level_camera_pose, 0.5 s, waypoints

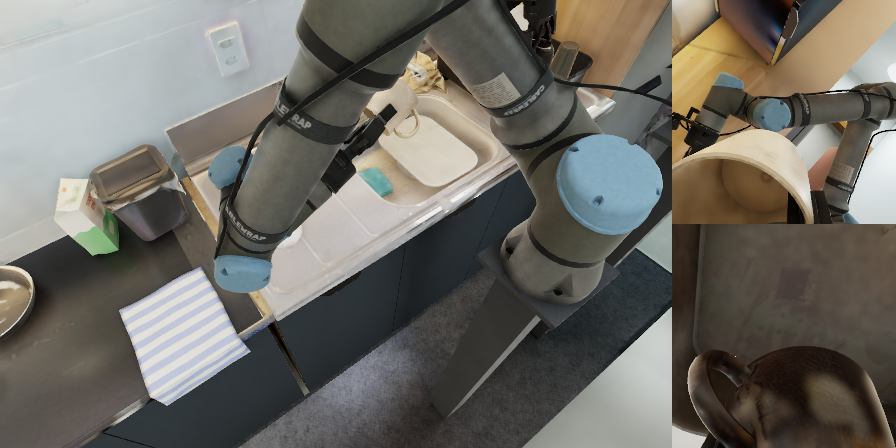R 516 628 998, 22 95 -21, 70 0 72, 77. L 66 454 580, 73 -35 59, 23 -68 -69, 7. Camera 800, -5 80 59, 100 6 0
R629657500522595479570500572077 L517613395573465559523432431007

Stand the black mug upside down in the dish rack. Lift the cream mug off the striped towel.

R629675499522595479569500572036 L517613395573465559523432431000
